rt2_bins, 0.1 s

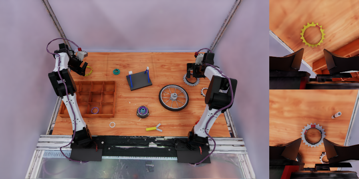R 466 -384 57, 61 6 -79, 9 -100 -1, 87. L 503 443 46, 36 -25 -90, -57 -82 0, 81. Camera -181 8 936, 51 3 -86, 2 -100 -2

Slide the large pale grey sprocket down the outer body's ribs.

0 128 128 128 128 128 128 0 128 128 129 128 127 128 22
